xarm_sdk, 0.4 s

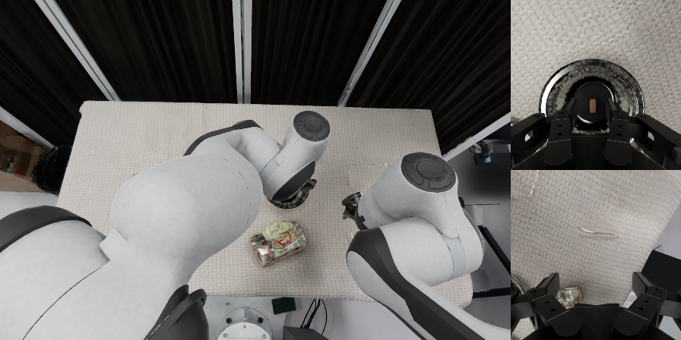R 371 -232 158, -10 -5 -99, -89 -44 11, 85. L 519 -76 61, 1 0 -100, -43 -90 0, 34. Camera 238 19 849, 36 0 -93, 9 -100 3
right.set_servo_cartesian([371.4, -231.6, 158.1, 173.6, -0.2, -63.7])
right.set_gripper_position(849)
left.set_servo_cartesian([519.2, -75.7, 61.2, -179.9, -0.9, -25.5])
left.set_gripper_position(342)

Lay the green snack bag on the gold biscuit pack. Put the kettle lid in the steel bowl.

right.set_servo_cartesian([370.9, -232.2, 157.0, 173.4, -0.3, -63.7])
left.set_servo_cartesian([511.1, -71.8, 143.3, -179.8, 0.0, -25.3])
left.set_gripper_position(602)
